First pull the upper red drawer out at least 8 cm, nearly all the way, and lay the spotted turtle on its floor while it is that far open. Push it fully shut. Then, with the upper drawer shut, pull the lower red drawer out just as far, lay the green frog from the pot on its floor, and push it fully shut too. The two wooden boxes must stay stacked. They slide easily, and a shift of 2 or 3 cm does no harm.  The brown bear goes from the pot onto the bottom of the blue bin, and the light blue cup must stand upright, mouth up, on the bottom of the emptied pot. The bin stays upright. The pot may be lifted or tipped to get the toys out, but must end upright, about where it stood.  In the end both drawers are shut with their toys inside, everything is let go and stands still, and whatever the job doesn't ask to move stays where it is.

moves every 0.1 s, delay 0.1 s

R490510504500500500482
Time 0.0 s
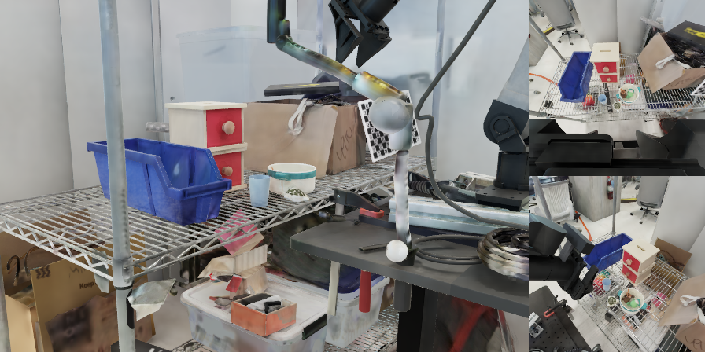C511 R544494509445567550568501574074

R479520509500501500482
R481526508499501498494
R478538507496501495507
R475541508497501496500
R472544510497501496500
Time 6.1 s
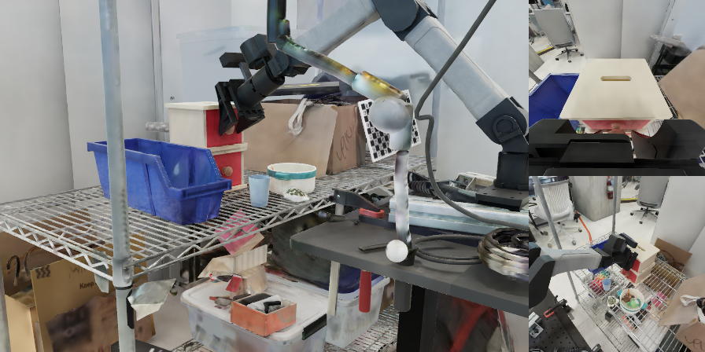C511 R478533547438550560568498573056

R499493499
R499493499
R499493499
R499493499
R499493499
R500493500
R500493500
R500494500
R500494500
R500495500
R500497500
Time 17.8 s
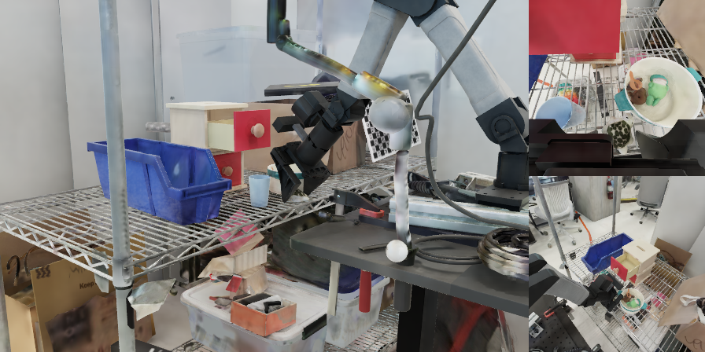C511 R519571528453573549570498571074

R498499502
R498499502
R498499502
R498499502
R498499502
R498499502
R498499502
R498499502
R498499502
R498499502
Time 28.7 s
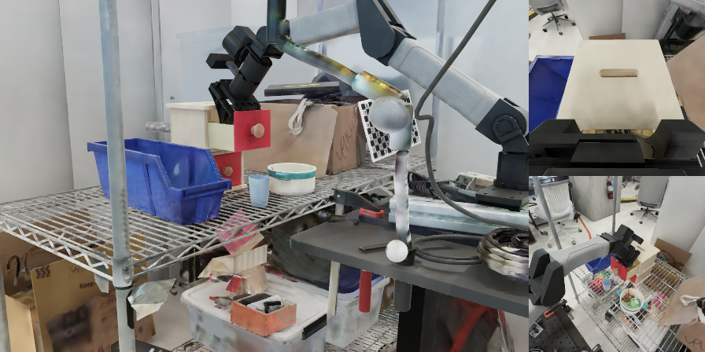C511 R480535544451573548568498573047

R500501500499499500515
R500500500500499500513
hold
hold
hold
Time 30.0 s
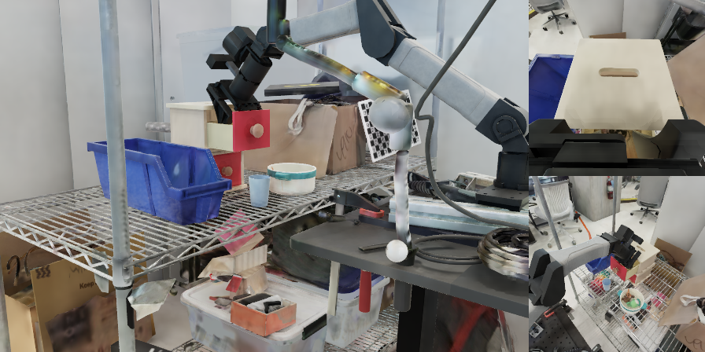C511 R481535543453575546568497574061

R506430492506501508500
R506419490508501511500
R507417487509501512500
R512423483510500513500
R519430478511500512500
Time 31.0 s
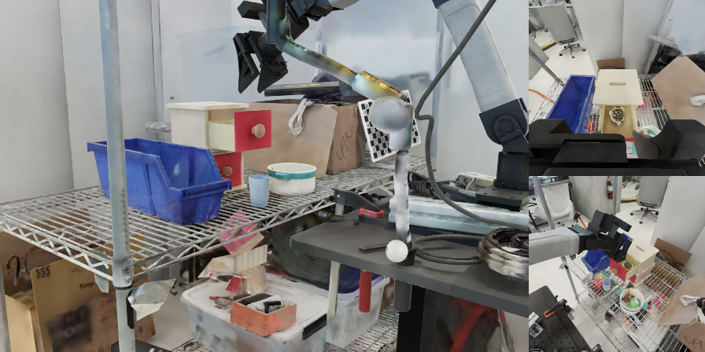C511 R494508531438554557568499574061

R517513485505501504500
R510515491503501503500
R508519493502501500500
R502512496
R499510498502501501500
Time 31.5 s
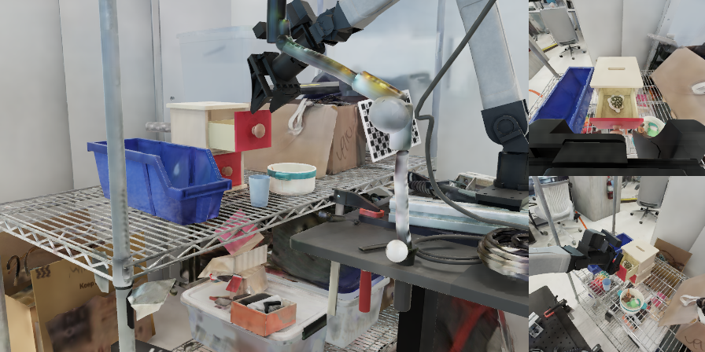C511 R498520528437552558568499574061

R499514498
R499514498
R499515499
R497511500
R497509501
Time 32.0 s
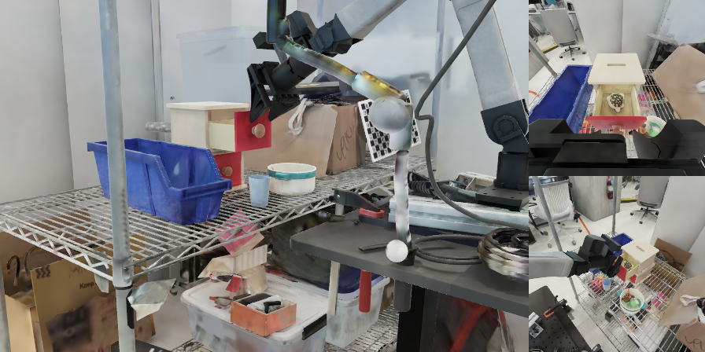C511 R498525529437552558568499574061

R497508502
R497507502500501499500
R498507502
R497504503
R496500504
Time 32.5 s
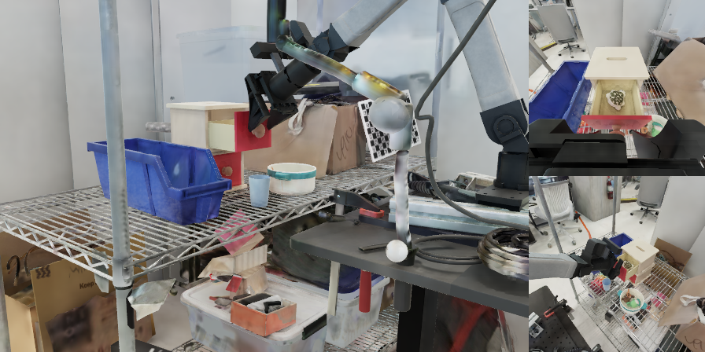C511 R497530529438554558568499574061

R496496503
R496493503
R497492503
R497491503
R496491502
R496491502
R497491503
R497492503
R497492503
R497492503
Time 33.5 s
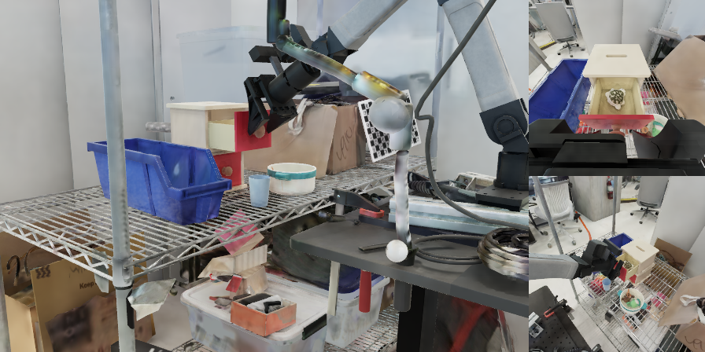C511 R497531530439554558568498573061

R497493502
R498494501
R499497500
R500498500
R499498499
R499498499
R500498499
R500498500
hold
hold
hold
R500498500
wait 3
R491504509501500501485
R483509519501500501485
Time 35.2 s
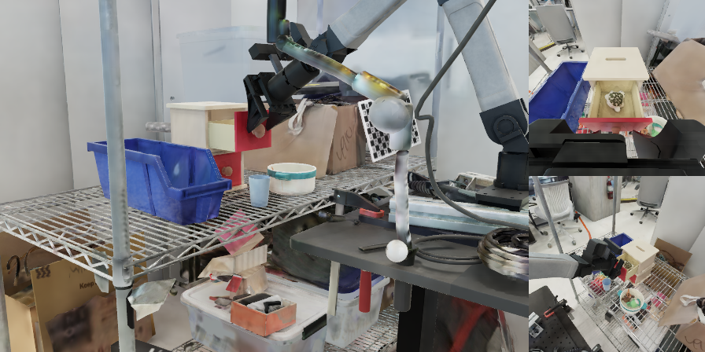C511 R496529531438552559568498573050

R475513525502500502495
R473520525502499501505
R475522526502499501500
R476522528502499501500
R478523527502499501500
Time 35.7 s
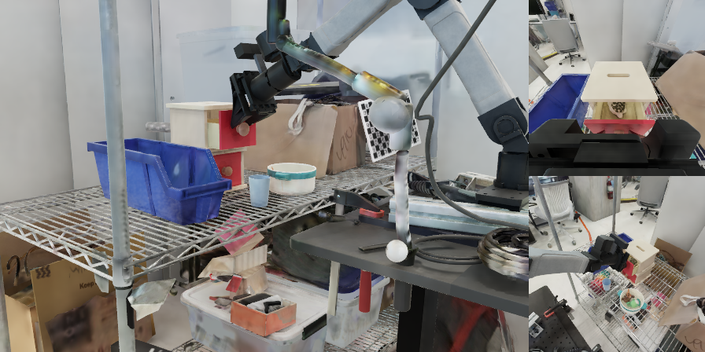C511 R483528540435543562568499573045

R480524526502499500500
R484525522501499499500
R488525519500499499500
R490525517500499499500
R491526517500500499500
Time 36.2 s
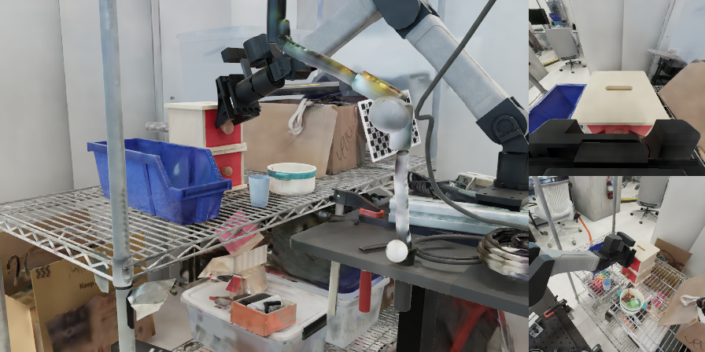C511 R474529548432537564568499573045

R496525512
R501525508498500497500
R507516503498500497500
R510506500499500498500
R517503491
R523500482499500499500
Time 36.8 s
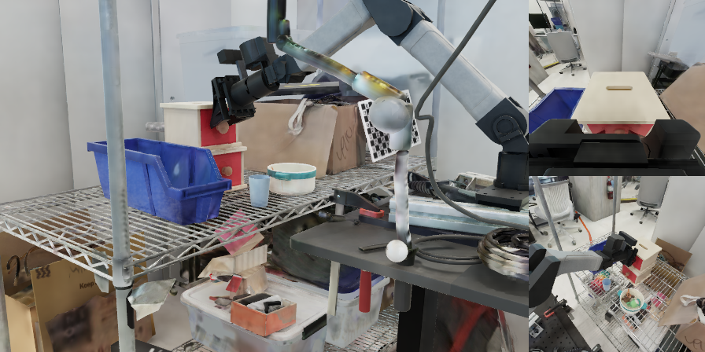C511 R472530550432535564568499573045

R527501477497501501500
R526501476495501503500
R528514481489503506500
R529528484484505508500
R526543486482505506500
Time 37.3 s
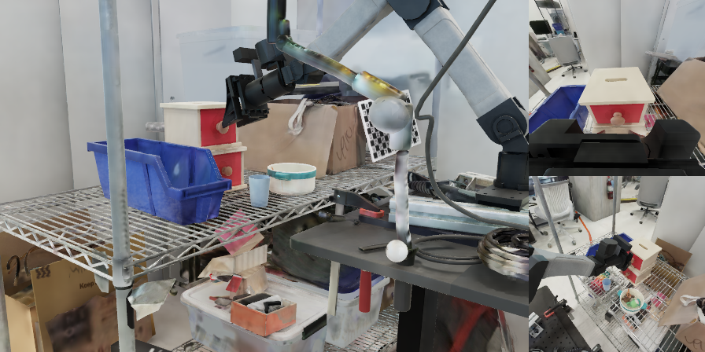C511 R480530543431534564570507571045

R523552488481505503500
R520553491483505502500
R515545493486503500500
R517554491483504502500
R520562490479505506500
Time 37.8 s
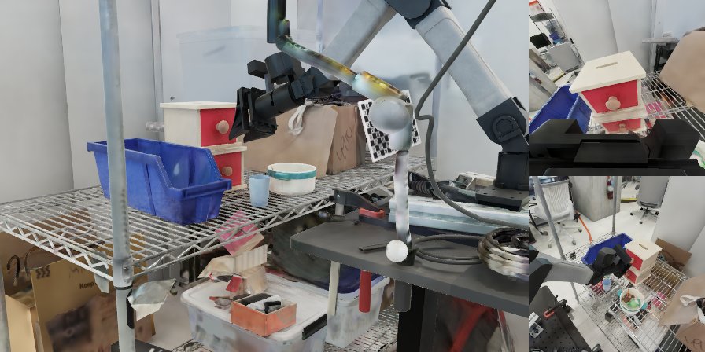C511 R483537541431536563571523566045

R516565494477506509500
R511565497476506510500
R502559501481504506500
R496552502485502502500
R491541506490501500500
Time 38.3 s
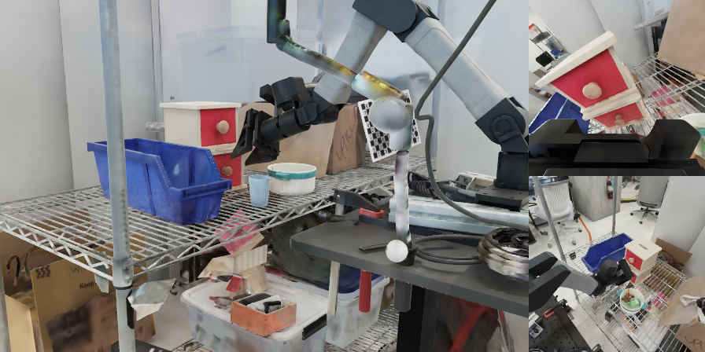C511 R484554542430538560571544555045

R491529508493501500500
R494519508496501500500
R496516506496500500500
R499517505496500499500
R500519504496500498500
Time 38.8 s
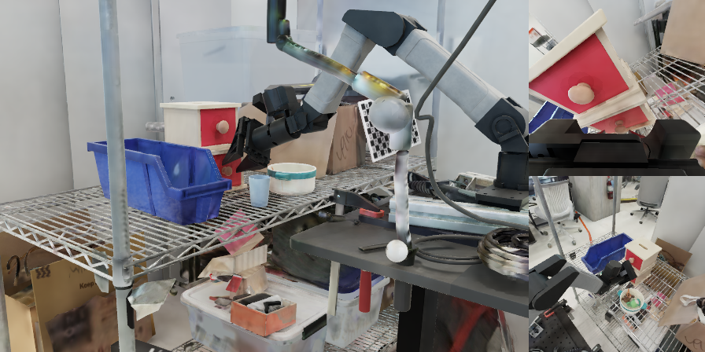C511 R478554545429536560569548554045

R501521504496500498500
R501522504497500498500
R502522504497500498500
R503522503496500497500
R505522502496500497500
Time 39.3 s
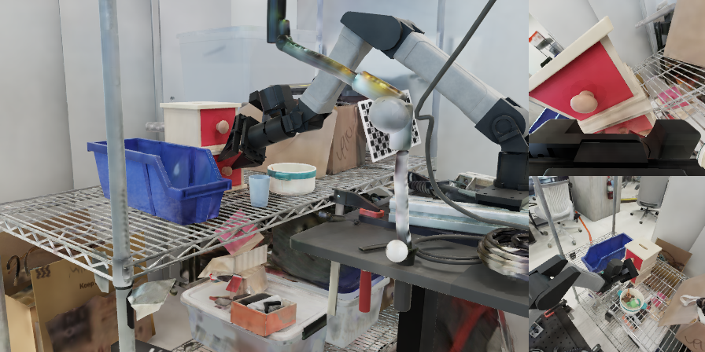C511 R475553547428535560569548554045

R506522501496500497500
R506523500496500497500
R506523501496500497500
R506523501496500497500
R507521500496501497500
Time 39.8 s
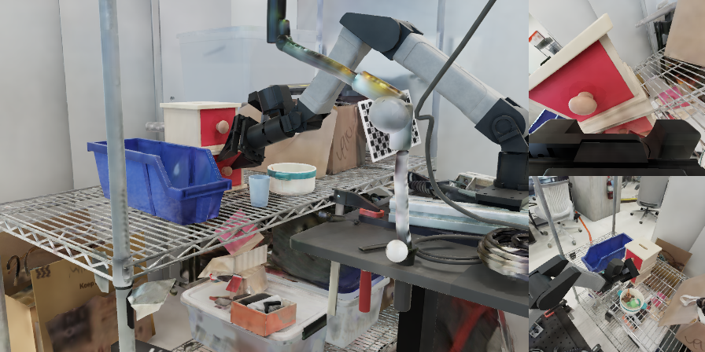C511 R475554547428536560569548554045

R506515499497501498500
R503506499
R501501499
hold
R501501499
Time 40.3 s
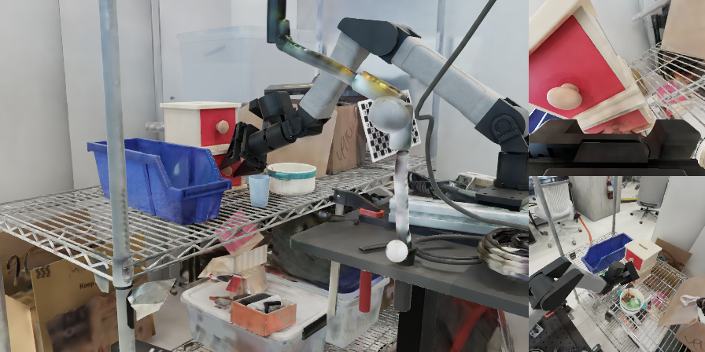C511 R477558547429538559570548552045

R502501499
R501501499
R502501499
R501501499
R501501499
R502501499
R502501499
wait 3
R499498501
R500498501
R499498501
R500498501
R499498501501500500474
R499498500501500500474
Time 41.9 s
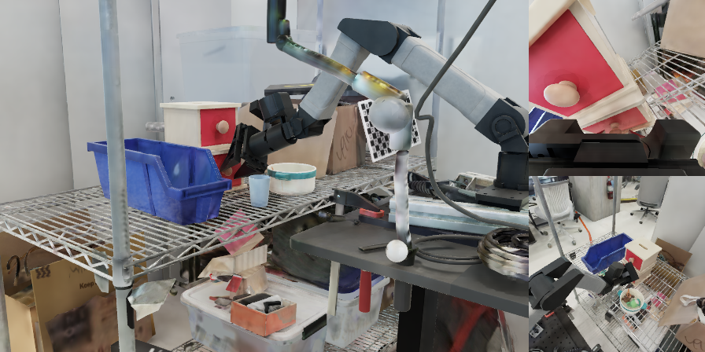C511 R477559547429539559570548552032

R499498501501500500486
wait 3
R500499501500500500507
hold
R505488497500499501500
R509477492
R516478487496494497500
R518479486493491493500
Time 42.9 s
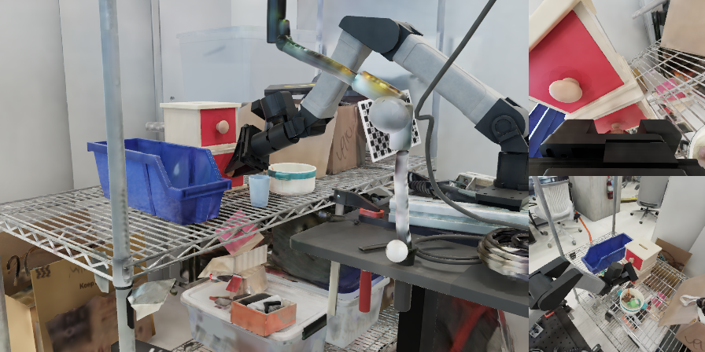C511 R480559544429543556570548552022

R515474488491487492500
R513469490491486493500
R511471490491486494500
R509474492492486495500
R508479491493488497500
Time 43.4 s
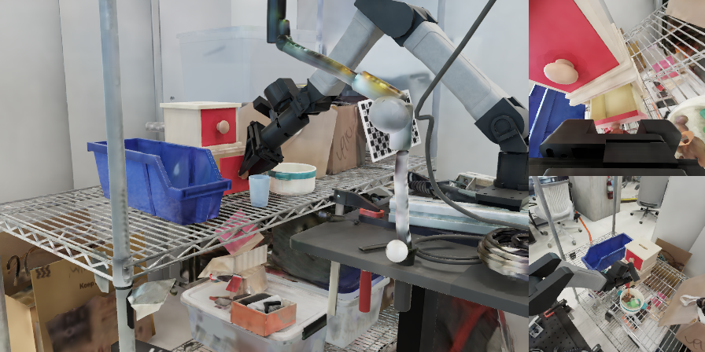C511 R489559535433566534572546552022

R506482492494491499500
R504485492495493500500
R502487493496494501500
R501489494497495502500
R500492494498496502500
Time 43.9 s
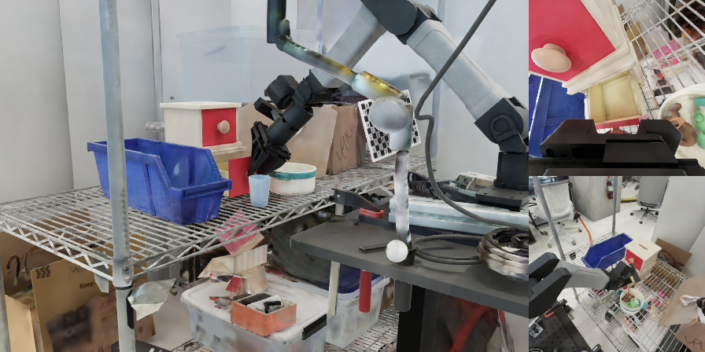C511 R493559532435572524571546552022

R500494494499497501500
R501496493499497501500
R503498492498497501500
R504501490498497500500
R504501490498497500500
R504501491498497500500
R503501491498497500500
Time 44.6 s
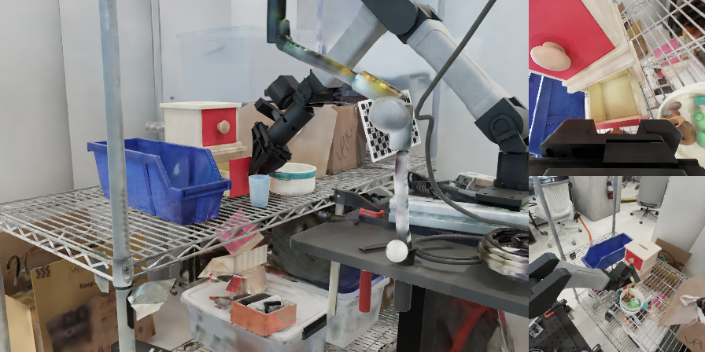C511 R493559532435572524571547552022

R503501491498497500500
R503501491498497500500
R503501491498497500500
R502501492498497501500
R501501493499497501500
R500501495
